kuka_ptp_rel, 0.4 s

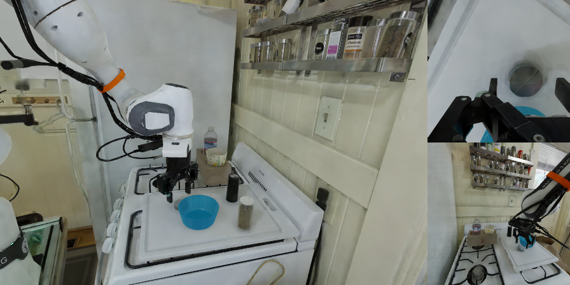R joints -6 -3 10 -148 2 145 73, 444 32 107, 1 1 -100, 95 32 1, 68. Camera 245 -545 504, 45 83 -33, 88 -47 4

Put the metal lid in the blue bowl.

PTP_REL {A1 -0.27, A2 0.02, A3 0.28, A4 0.03, A5 0.02, A6 0.00, A7 0.00}
GRIP(67.6)
